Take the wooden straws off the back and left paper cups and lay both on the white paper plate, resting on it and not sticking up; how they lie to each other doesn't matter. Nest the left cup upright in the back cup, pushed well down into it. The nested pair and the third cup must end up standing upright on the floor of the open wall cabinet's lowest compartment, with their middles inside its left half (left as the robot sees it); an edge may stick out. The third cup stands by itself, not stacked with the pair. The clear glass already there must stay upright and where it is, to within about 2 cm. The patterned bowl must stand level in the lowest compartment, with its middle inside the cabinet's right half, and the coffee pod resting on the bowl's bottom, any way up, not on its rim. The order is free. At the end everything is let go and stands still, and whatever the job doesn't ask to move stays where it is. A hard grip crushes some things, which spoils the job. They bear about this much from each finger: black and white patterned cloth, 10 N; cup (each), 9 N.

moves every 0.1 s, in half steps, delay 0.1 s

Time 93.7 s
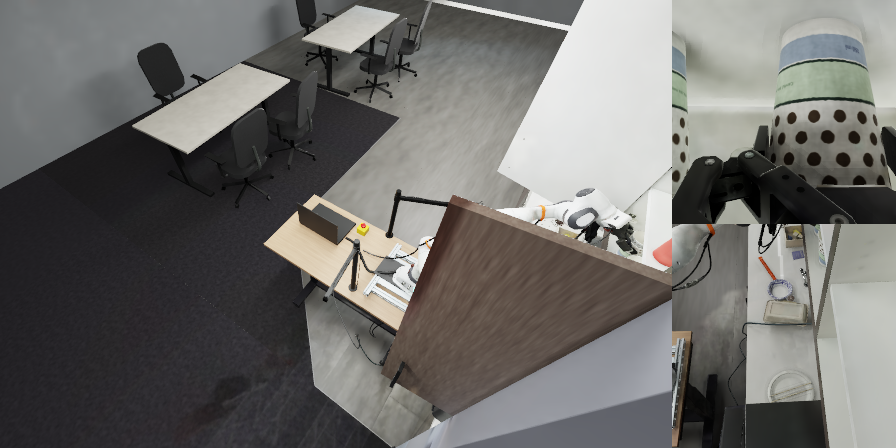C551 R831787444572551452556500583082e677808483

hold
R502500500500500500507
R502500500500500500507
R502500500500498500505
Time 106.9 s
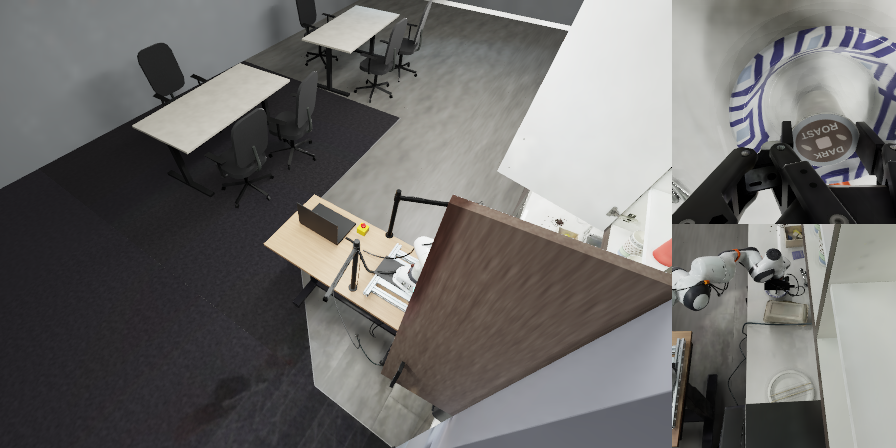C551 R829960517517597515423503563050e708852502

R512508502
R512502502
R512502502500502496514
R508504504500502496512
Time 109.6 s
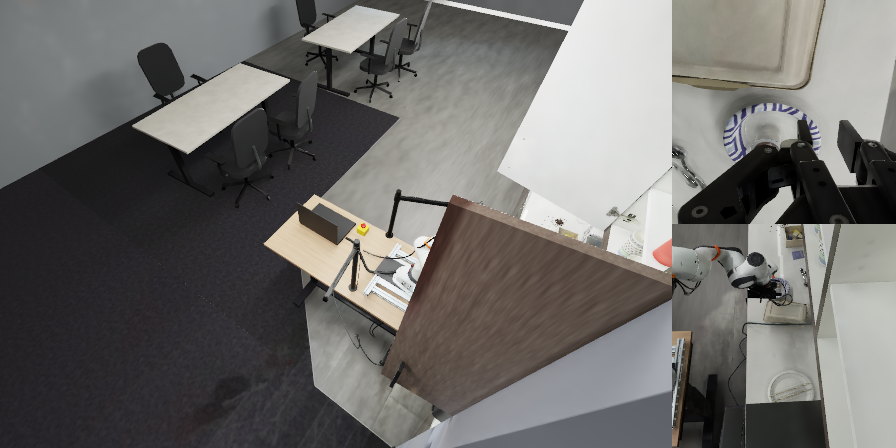C551 R795929500520597516425504566027e679810496

R346438464484486493500
R375452469467476487500
R403468480451468482500
R423476489445464480500
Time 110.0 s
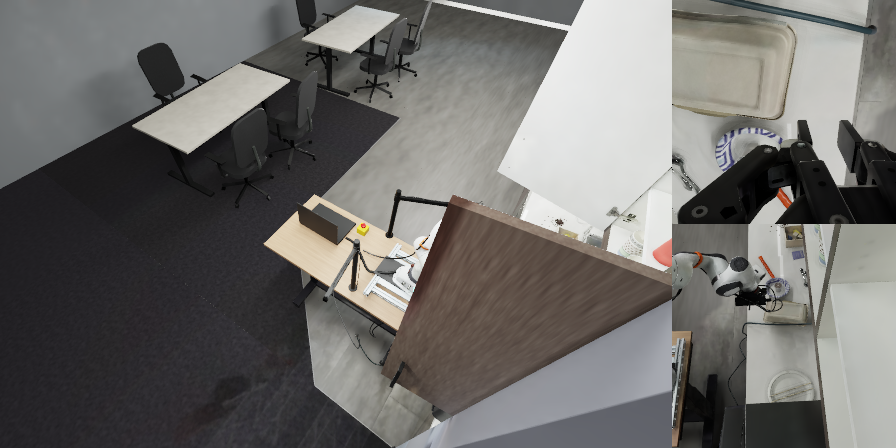C551 R778920493522597508421513560027e661800491

R444484494441462478500
R458490496441462478500
R474498501441462478500
R486504507441462476500
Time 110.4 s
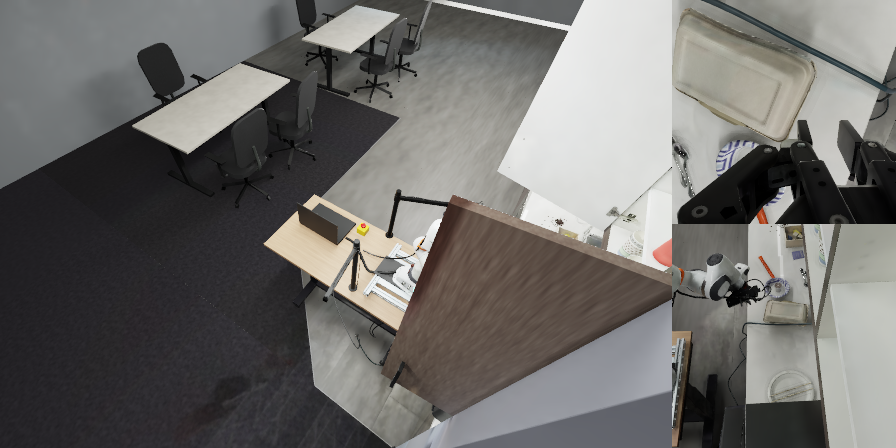C551 R772919490533593483414537536027e654797490

R503514524453470474500
R517526535465476471500
R543550560485486467500
R567572579499492464500
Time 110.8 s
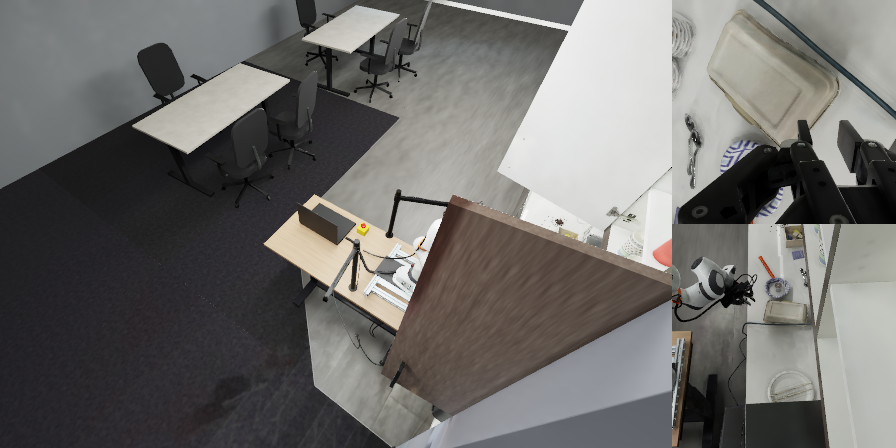C551 R772921493548581467417554513027e656798491

R592588598506496462500
R609600610508498462500
R619606619510498462500e644588556
R623608621510498460500e638600554
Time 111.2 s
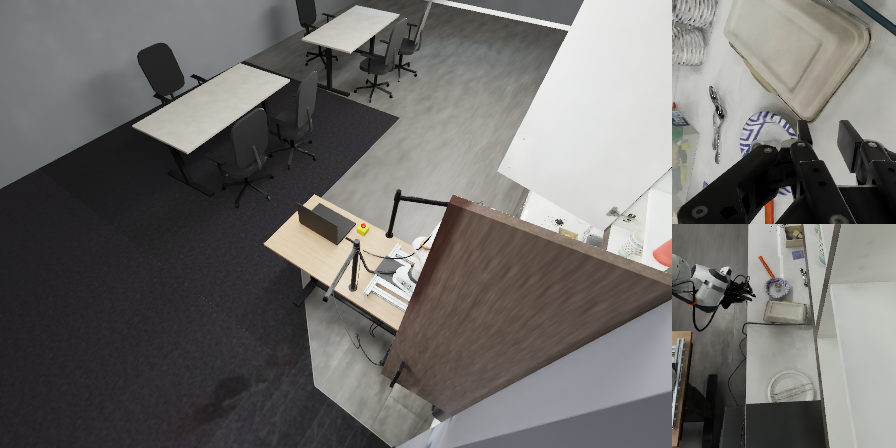C551 R782932505563572469428568512027e669804498

R623608617512498459500
R621608609514498459500
R599600574511498472500
R580592547507498482500
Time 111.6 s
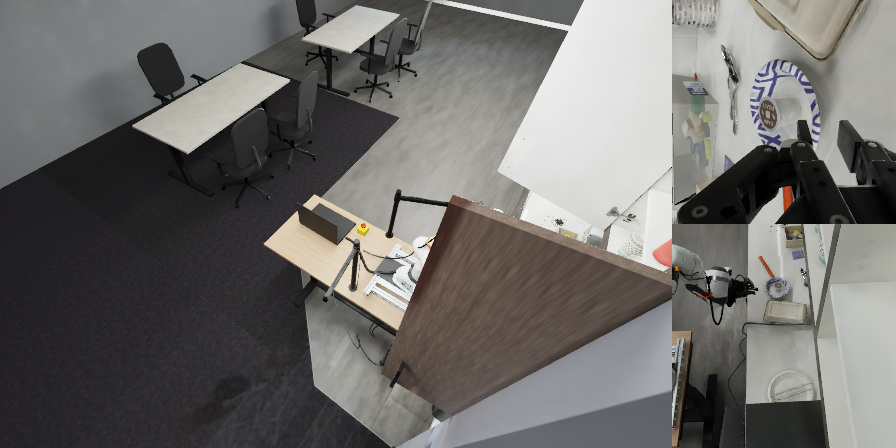C551 R796948521575560472442580516027e686818506

R555558524504498490500
R537524515502496492500
R525500513502496494500
R516488509502496494500
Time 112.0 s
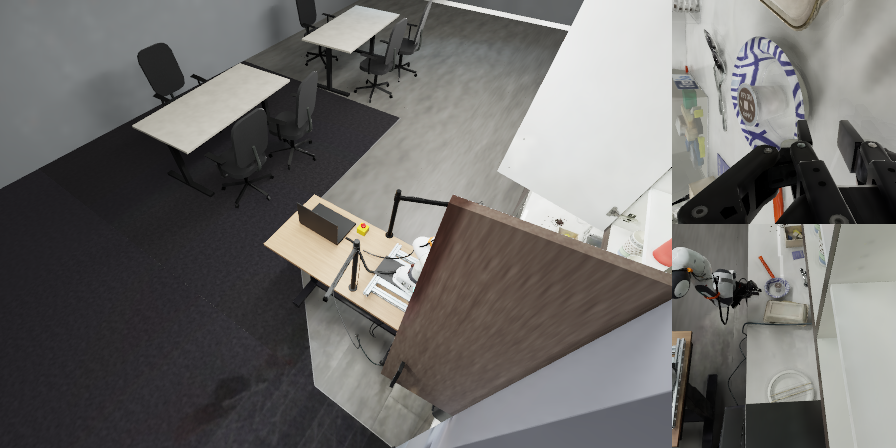C551 R803959524577558473445581517027e695828509

R512486507502496494500
R508488508502496494500
R504492506
R502494502
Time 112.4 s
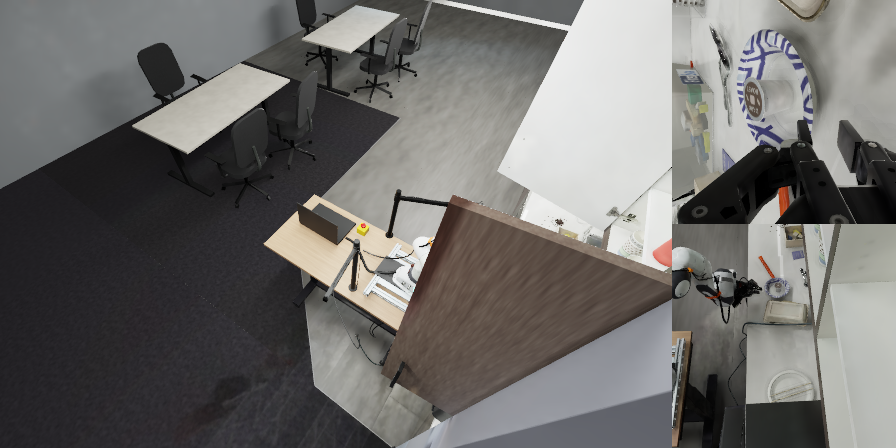C551 R805958525578557474446582517027e695829509

R500496500
hold
hold
hold
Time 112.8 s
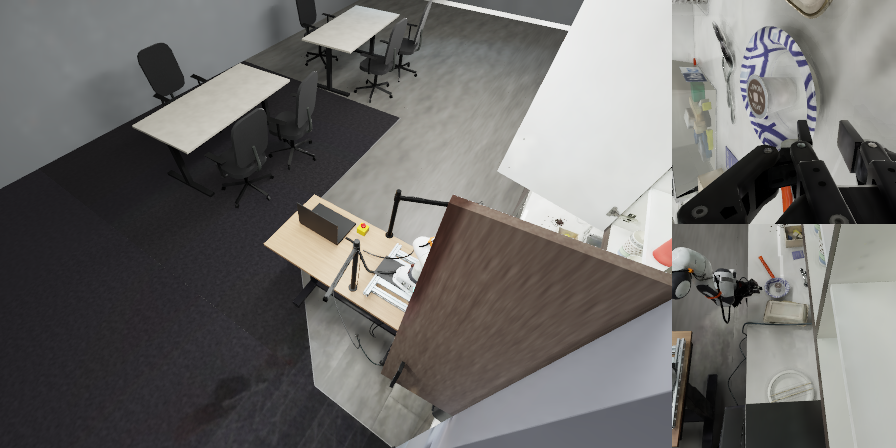C551 R805958526579556475447583517027e695829509

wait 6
R514508495
R532518491
R542524488
R550532488
R552540492
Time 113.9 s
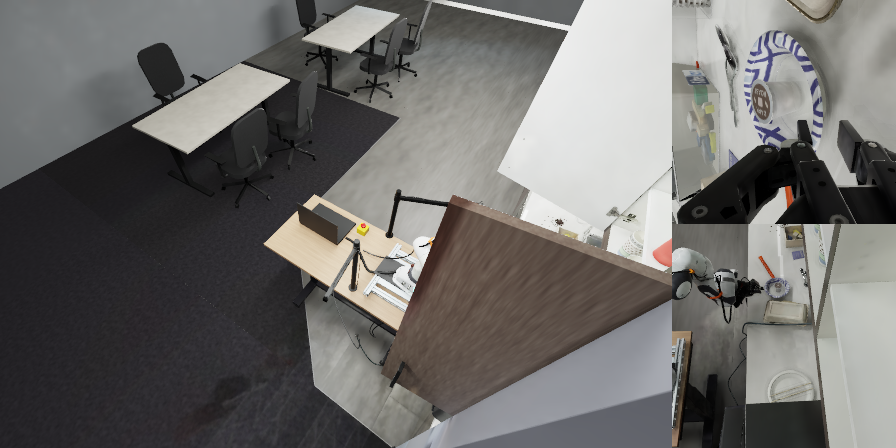C551 R807958524579555474448583518027e696830508

R550544496
R550546498
R548544500498496506500
R538538502498496506500
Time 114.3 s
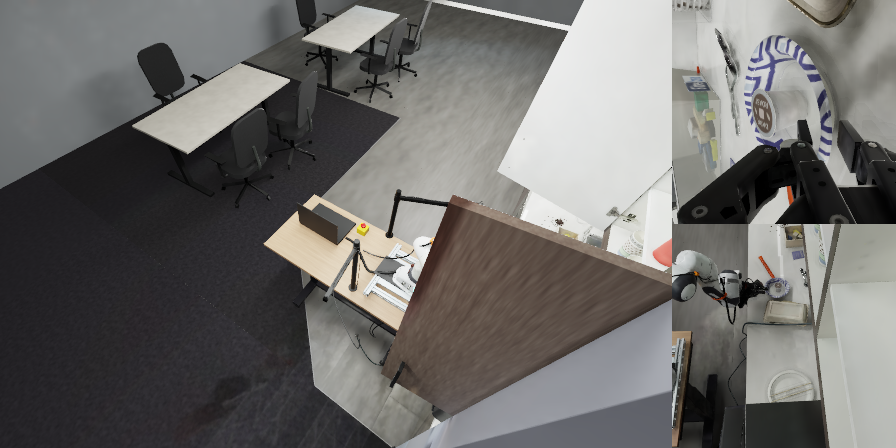C551 R812961522580554473449584518027e699834507

R530530503498496506500
R520524505500496506488
R514518507500496506488
R512516506498496506492
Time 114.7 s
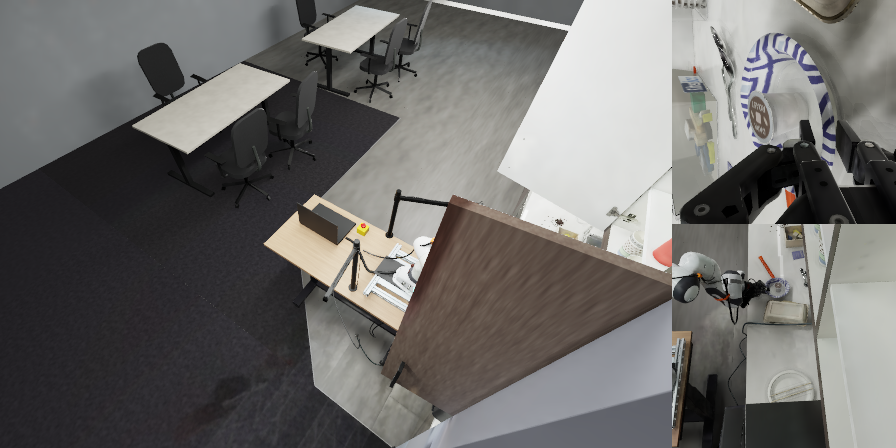C551 R815964521580554474449584518020e701838507

R510516506498496504500
R510516502
R506514500
R504508500
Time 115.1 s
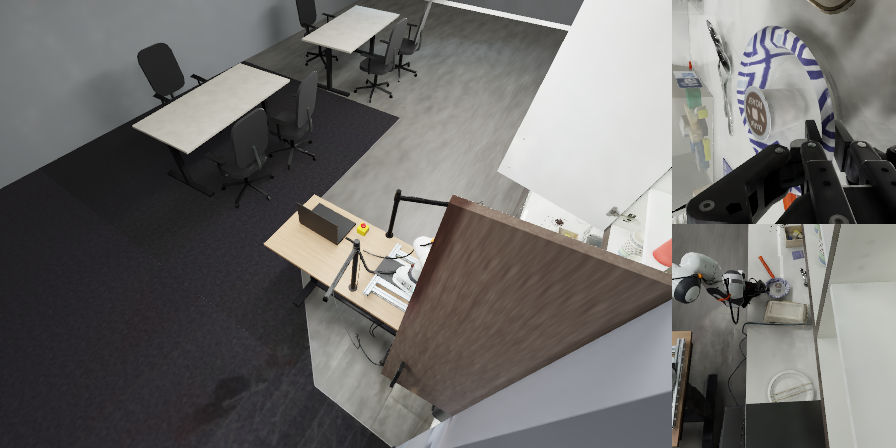C551 R816965522579555475447583517016e702839507

hold
hold
R498496500
R500500500
